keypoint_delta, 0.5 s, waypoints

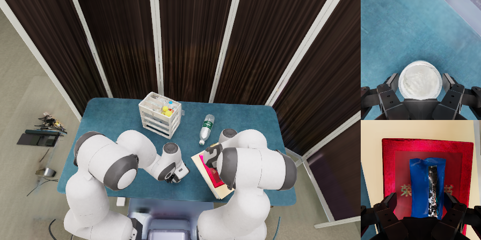R 273 1186 447, 5 99 -12, -91 0 -42, 75. L 3 1206 382, 8 99 -10, -77 0 -63, 70. Camera 1229, 2 84 54, 100 -2 0

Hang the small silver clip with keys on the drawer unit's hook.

R497460496496501497503501502 L497476496485501493509501512
